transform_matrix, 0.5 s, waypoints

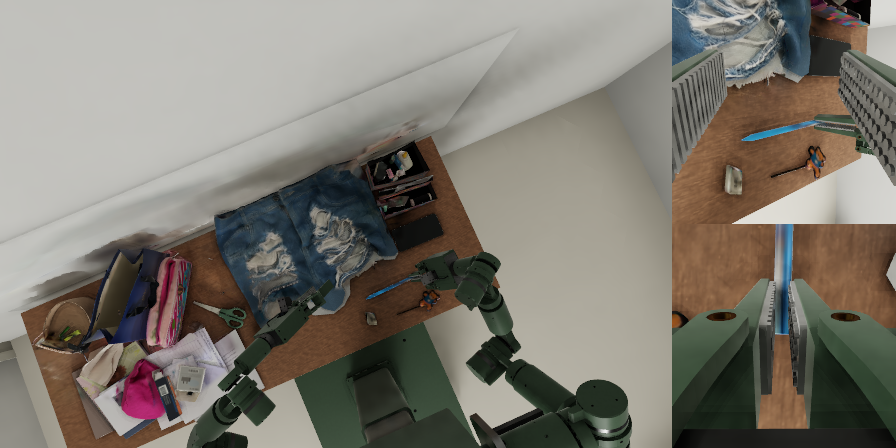R 377 -241 43, 4 34 -94, 100 6 6, 6. L 457 20 204, 26 -68 -69, -1 -71 70, 55. Camera 484 -30 1458, 9 -4 -100, -40 -92 0
right matrix: -0.080 0.996 0.035 0.377 0.939 0.063 0.337 -0.241 0.334 0.060 -0.941 0.043; gripper: 0.006
left matrix: 0.965 -0.005 0.263 0.457 0.181 -0.711 -0.679 0.020 0.191 0.703 -0.685 0.204; gripper: 0.055

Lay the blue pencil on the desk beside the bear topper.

right matrix: -0.001 1.000 0.003 0.371 0.920 0.000 0.393 -0.239 0.393 0.003 -0.920 0.023; gripper: 0.000
left matrix: 0.965 0.001 0.261 0.457 0.184 -0.714 -0.675 0.020 0.186 0.700 -0.690 0.204; gripper: 0.058
